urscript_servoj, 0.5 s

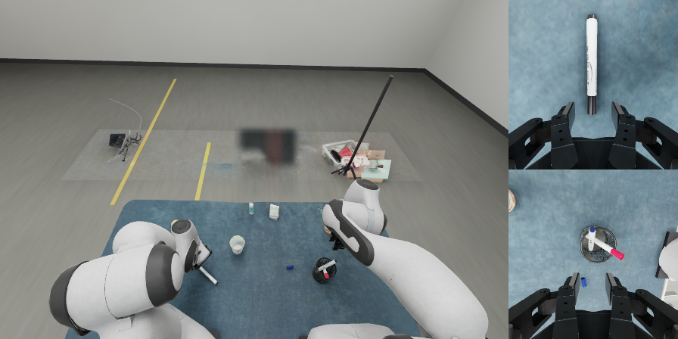R joints 4 -27 -11 -149 -2 114 36, 349 -288 264, -14 6 -99, -99 -8 13, 32. L joints -25 -8 39 -171 12 163 83, 308 298 64, -2 -3 -100, -81 58 0, 44. Camera -81 51 1124, 69 1 -72, 5 -100 3
servoj([0.0655, -0.4704, -0.1985, -2.5944, -0.0416, 1.9829, 0.6347]) # right
rq_move(158) # right
servoj([-0.4325, -0.1385, 0.6742, -2.9792, 0.2124, 2.8436, 1.4439]) # left
rq_move(122) # left

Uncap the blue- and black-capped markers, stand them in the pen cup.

servoj([0.0668, -0.4704, -0.1994, -2.5944, -0.0416, 1.9829, 0.6341]) # right
servoj([-0.5338, 0.0198, 0.6739, -2.9580, -0.1028, 2.9658, 1.6558]) # left
